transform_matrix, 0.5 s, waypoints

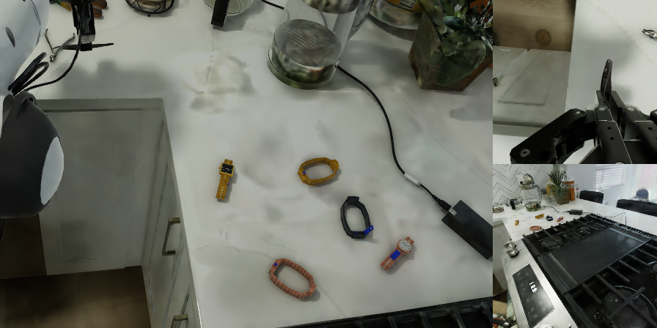R 607 437 109, 4 -4 -100, 53 85 -2, 9. Camera 75 -217 869, 56 28 -78, 64 -74 20
matrix: -0.848 0.528 0.039 0.607 0.526 0.849 -0.042 0.437 -0.055 -0.015 -0.998 0.109; gripper: 0.009

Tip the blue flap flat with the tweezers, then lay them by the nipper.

matrix: -0.973 0.225 0.059 0.646 0.217 0.969 -0.116 0.262 -0.084 -0.100 -0.992 0.110; gripper: 0.000
